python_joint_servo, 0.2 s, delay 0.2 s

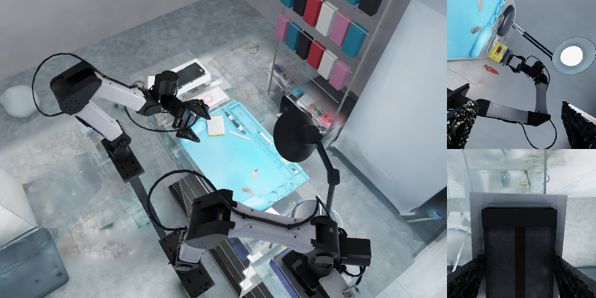R joints -41 102 86 -63 14 49, 253 -503 124, -3 -30 -95, -100 4 2, 74. L joints -2 74 21 35 73 -103, 251 58 170, 24 -97 -9, 51 5 86, 93. Camera -39 -493 1038, 30 44 -85, 83 -56 0
right.servo_j([-0.714, 1.786, 1.494, -1.098, 0.246, 0.856])
right.gripper.move(0.074)
left.servo_j([-0.031, 1.288, 0.364, 0.606, 1.278, -1.793])
left.gripper.move(0.093)

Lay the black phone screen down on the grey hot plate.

right.servo_j([-0.715, 1.781, 1.461, -1.058, 0.238, 0.856])
right.gripper.move(0.058)
left.gripper.move(0.094)
